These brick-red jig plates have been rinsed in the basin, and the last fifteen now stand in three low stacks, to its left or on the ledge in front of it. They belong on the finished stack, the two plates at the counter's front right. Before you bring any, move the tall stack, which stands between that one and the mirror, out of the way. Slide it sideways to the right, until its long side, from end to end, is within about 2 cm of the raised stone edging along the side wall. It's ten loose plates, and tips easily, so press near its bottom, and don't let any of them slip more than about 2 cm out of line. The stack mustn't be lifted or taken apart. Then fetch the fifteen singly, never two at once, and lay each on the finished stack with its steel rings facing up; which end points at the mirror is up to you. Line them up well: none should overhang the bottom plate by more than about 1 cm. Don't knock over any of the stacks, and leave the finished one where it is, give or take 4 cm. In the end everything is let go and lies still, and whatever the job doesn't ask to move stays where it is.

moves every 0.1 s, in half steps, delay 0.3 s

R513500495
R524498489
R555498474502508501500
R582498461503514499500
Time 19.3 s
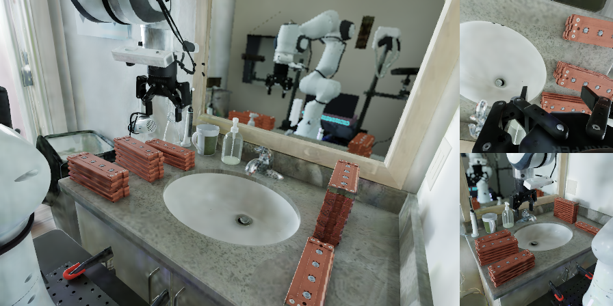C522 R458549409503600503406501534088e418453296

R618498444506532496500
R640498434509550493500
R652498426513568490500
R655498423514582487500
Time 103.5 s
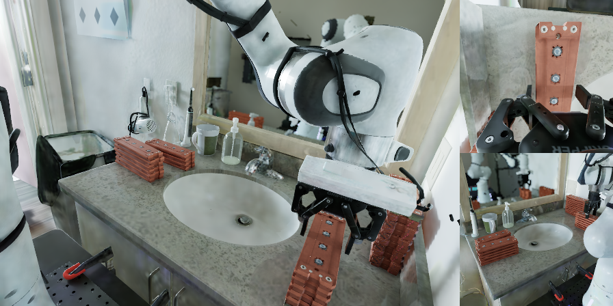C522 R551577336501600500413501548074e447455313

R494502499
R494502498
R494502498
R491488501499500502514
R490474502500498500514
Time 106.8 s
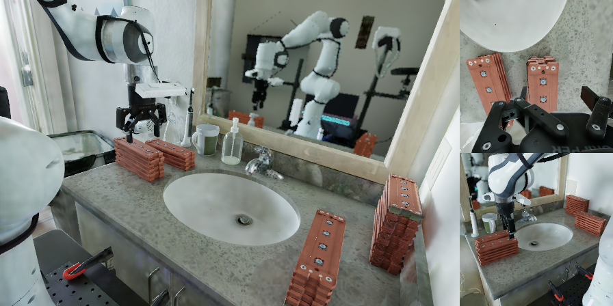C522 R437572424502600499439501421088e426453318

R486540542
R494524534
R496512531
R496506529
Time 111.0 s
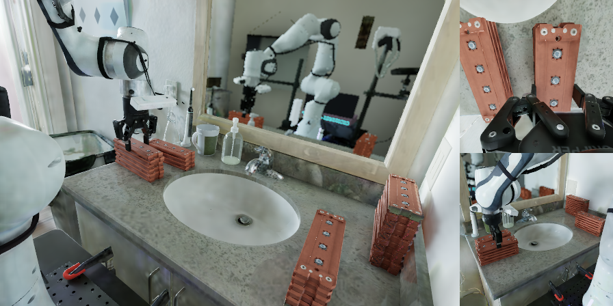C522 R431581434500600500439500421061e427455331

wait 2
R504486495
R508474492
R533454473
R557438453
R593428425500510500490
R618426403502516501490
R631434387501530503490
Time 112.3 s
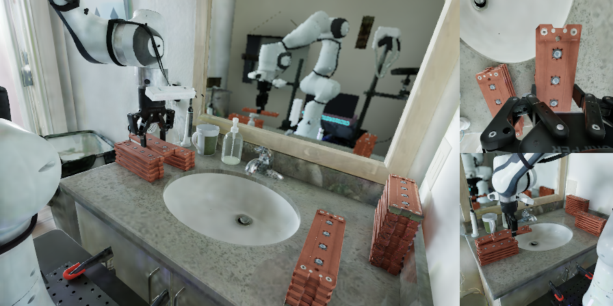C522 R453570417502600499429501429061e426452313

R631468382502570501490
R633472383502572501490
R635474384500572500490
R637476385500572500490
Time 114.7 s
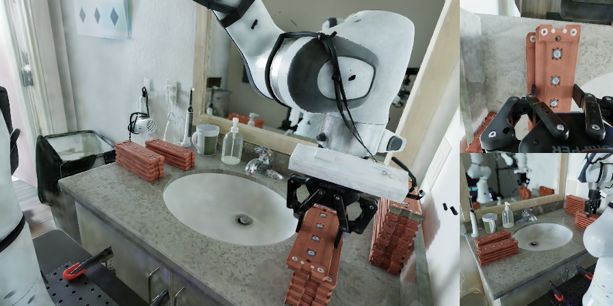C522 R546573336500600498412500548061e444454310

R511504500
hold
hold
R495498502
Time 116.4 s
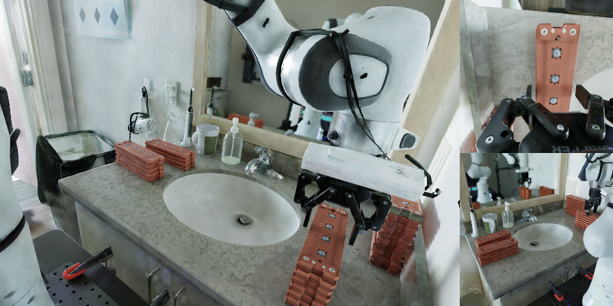C522 R551572336501600500412501548074e445455311

R496506498
hold
hold
hold
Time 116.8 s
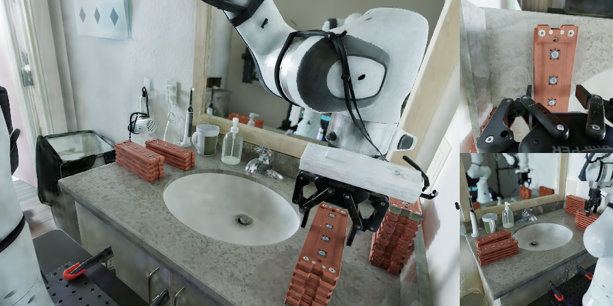C522 R550573336500600500412500548074e445454311

R499486502500500500514
R496474505500500500514
R475456522500500500511
R453440539
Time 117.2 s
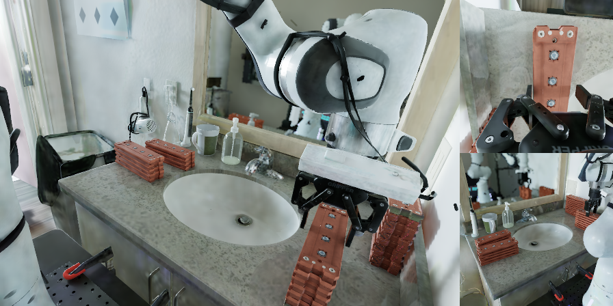C522 R550573336500600500412500548077e445454310

R421438566497494501500
R396442590497490501500
R380456607496480500500
R373468613496472500500
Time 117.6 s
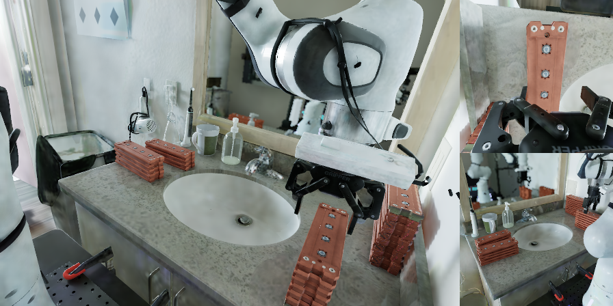C522 R546567342500600502411500546088e440453308

R375480614494460499500
R379488614494452498500
R382494613494446498500
R385500611494440498500
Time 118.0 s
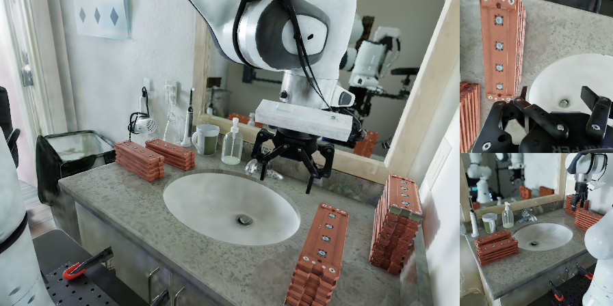C522 R528561361500600502405499532088e432452304

R384504607494436498500
R384506607496436498500
R381510604496436498500
R376514601498436499500
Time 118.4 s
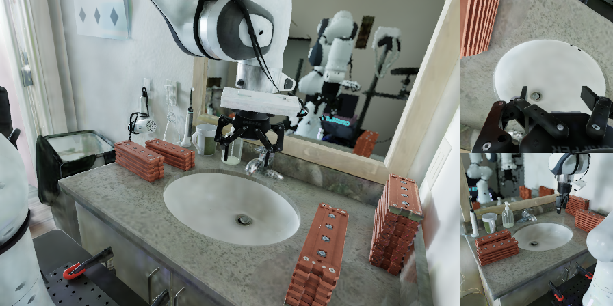C522 R509561381500600501400500503088e428452303

R370518599500436500500
R367522597499436502500
R362528593501436503500
R361534590499436502500
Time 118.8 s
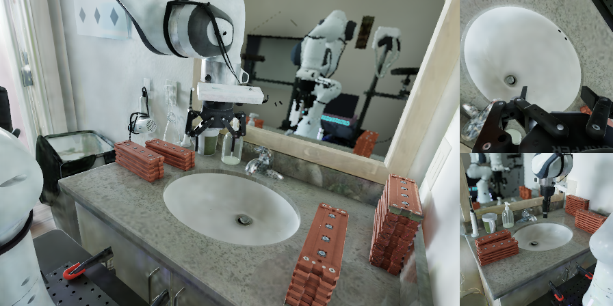C522 R489562397501600500405501470088e427452304

R360540588499438502500
R358544587499442502500
R359550590499452502500
R363554591499460502500
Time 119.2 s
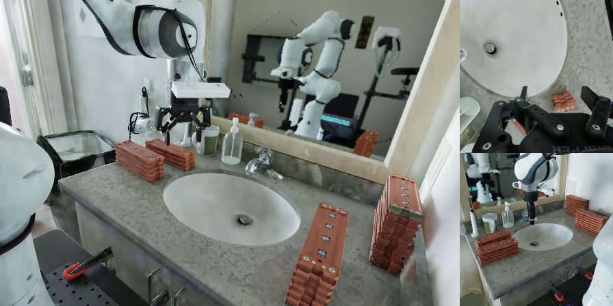C522 R467566410502600500420501440088e426452308

R375558594498470504500
R387562595498480504500
R410564588498490504500
R428566580
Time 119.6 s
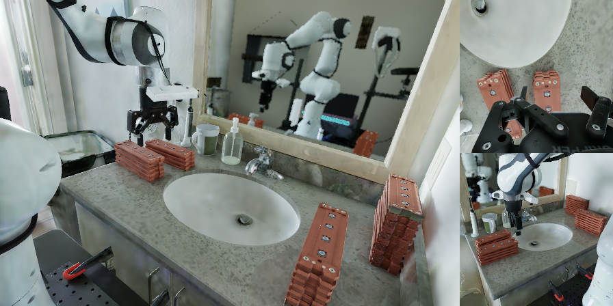C522 R444572420502600501436502423088e426452315

R453560563
R472554549
R487536536
R494522528
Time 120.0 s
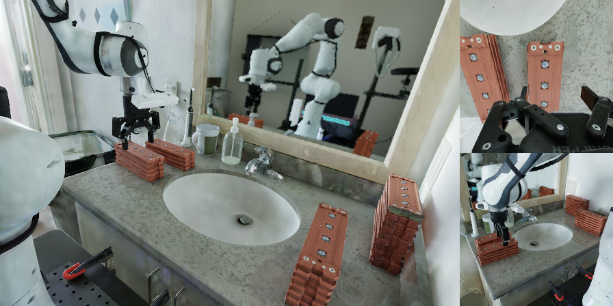C522 R432581429501600501441501419088e426454326

R497510523
R498504521
R498504521
R498504519
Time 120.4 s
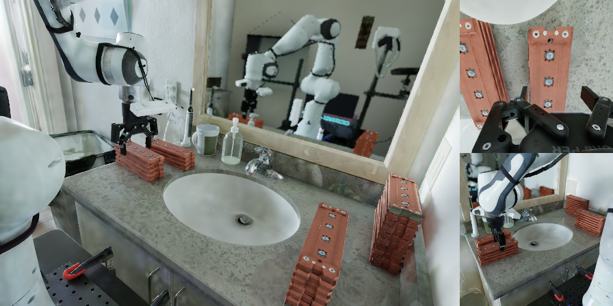C522 R431585431500600500441500419088e427456331

R499506517
R502506512
R502504505
R504502502
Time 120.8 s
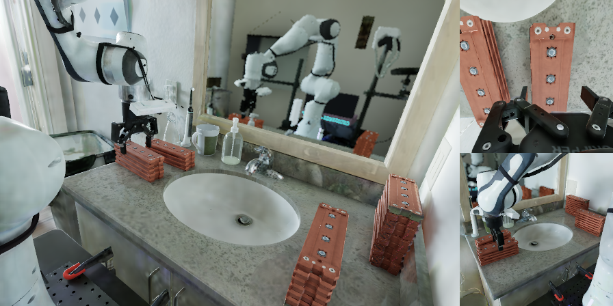C522 R430585433500600500440501420088e427456332

R503500497
R503498497
R502496496
R500496496
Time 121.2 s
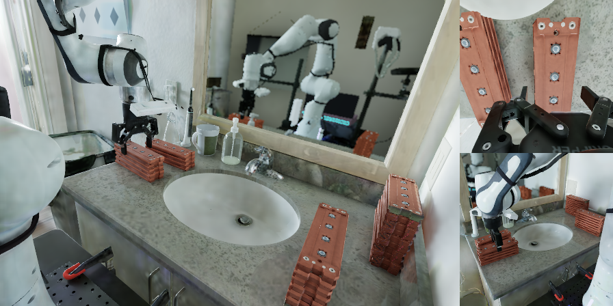C522 R430586434501600500440500420088e428456334

R500496496
R500496496
R500496496
R500496496
R500496496
R500496496
R500498496
R500498496
R500498496
R500500496
R500500496
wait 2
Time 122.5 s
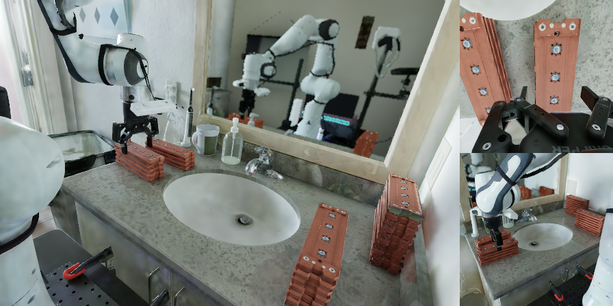C522 R430585434501600500440501420088e428456333

R499502497499500502460
R499502497500500500460
R501502498500500500460
R500500500502500501460
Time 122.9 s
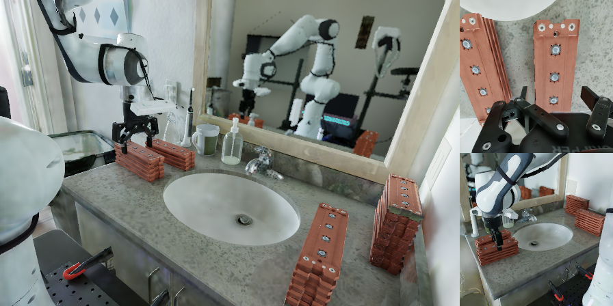C522 R430585434501600500440500420084e428456333

R500500500502500501460
R498502499499500502460
R498502499499500502460
R498502499499500502460
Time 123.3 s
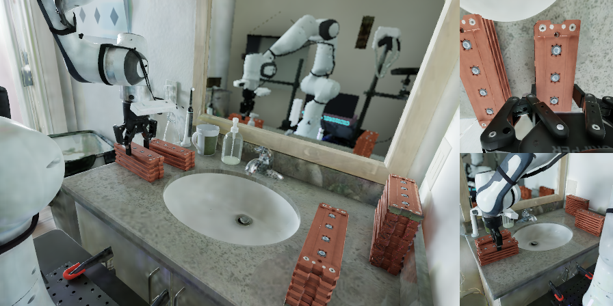C522 R430585434501600500440500420061e428456333

R498502499
R498502499
R498502499
hold
R503488497
R508474492
R532454472
R555434458502502501490
R590420432504510500490
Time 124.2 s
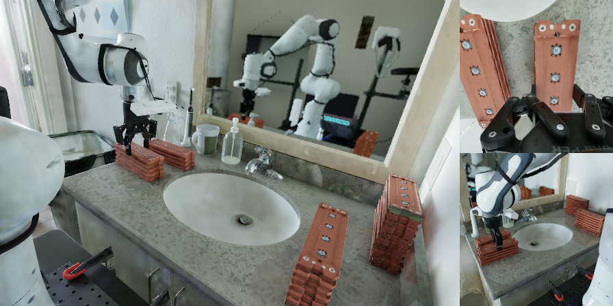C522 R431585433500600499439500420061e428456332

R615416410504516500490
R630422390504530500490
R633428383504540500490
R632438380504552500490
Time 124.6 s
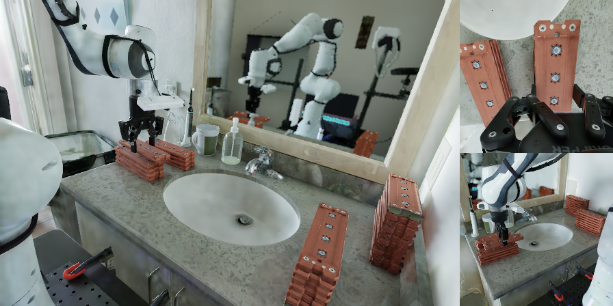C522 R441578426500600498436499423061e427454323

R631446382504560500490
R630452384503566497490
R631456387503570497490
R636460386502572496490
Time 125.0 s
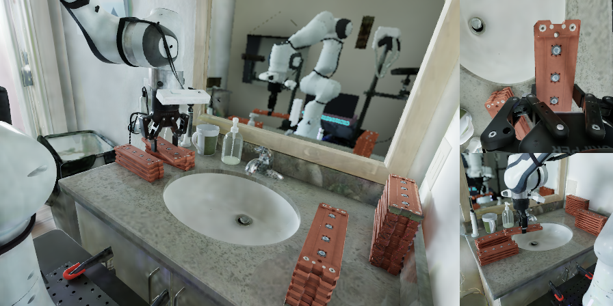C522 R463569408499600499420499440061e425452309

R640462386501572494490
R645466386499574493490
R647470387499574493490
R647474387498574495490
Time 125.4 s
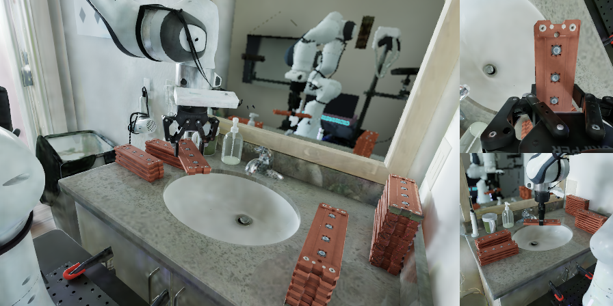C522 R484565390497600500404498471061e423452299

R649476386496572494490
R655478388495570496490
R660480390495570496490
R666488393493562497490
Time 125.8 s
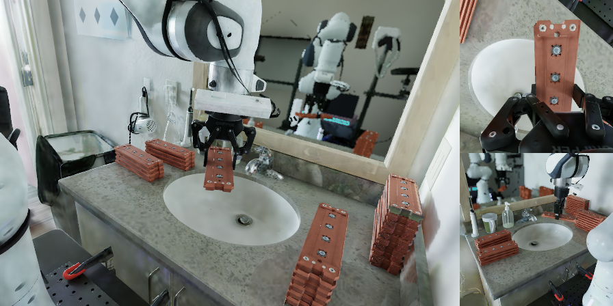C522 R504563372498600502400498508061e422453297

R669496390490554498490
R666508397490540498490
R662516402490530498490
R641528419490518498490
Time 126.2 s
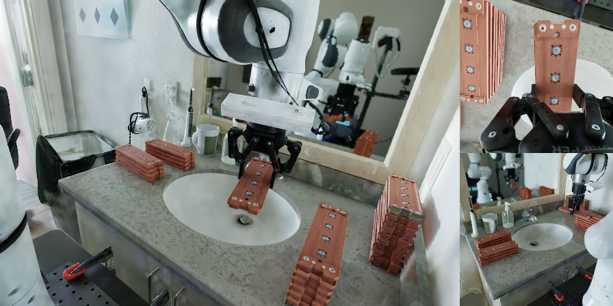C522 R524561354499600504408497539061e426452299

R628536435493508497490
R599540462495502496490
R577540479
R558524492
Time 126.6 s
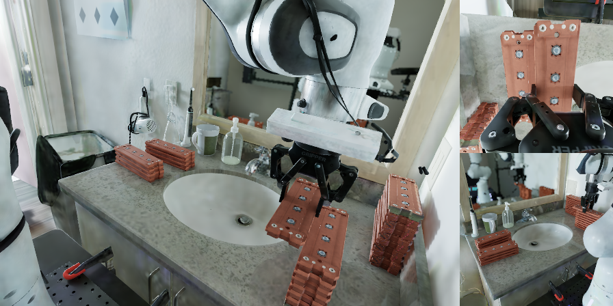C522 R541564339499600501414498550061e435453304

R546510500
R540496502
R537496501
R535496500
